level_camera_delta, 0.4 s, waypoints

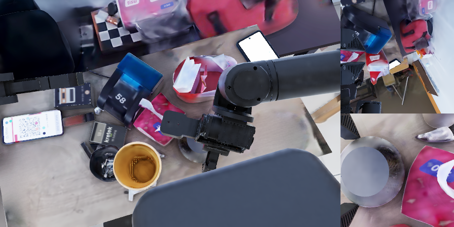R 107 858 123, 1 100 0, 24 -1 97, 107. L -197 661 230, 82 48 30, 56 -79 -25, 20. Camera 862, 0 97 23, 100 0 0

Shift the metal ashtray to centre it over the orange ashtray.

R502501500500500500501 L500500500500500500501
